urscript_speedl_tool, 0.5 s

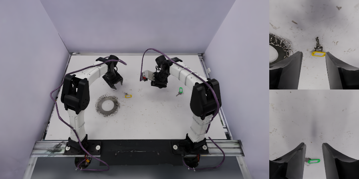R 164 750 493, -25 96 14, 0 -15 99, 29. L -119 778 504, 6 98 19, 77 -17 61, 41. Camera 851, 0 86 52, 100 0 0

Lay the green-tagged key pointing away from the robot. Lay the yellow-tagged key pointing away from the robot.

speedl(in_tool([-0.134, -0.024, 0.005, 0.14, -0.21, -0.40]), a=5) # right
rq_move(150) # right
speedl(in_tool([-0.030, 0.036, 0.033, 0.19, -0.10, -0.16]), a=5) # left
rq_move(148) # left
